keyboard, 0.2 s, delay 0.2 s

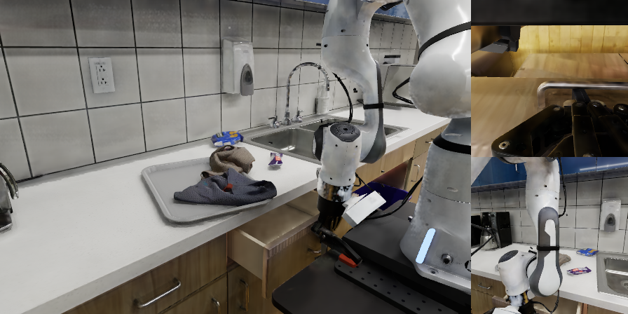R 253 511 761, 0 98 18, -74 12 -66, 1. Camera 397, 0 32 95, 100 0 0

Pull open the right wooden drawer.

> a3 r11 w4 i1 x1
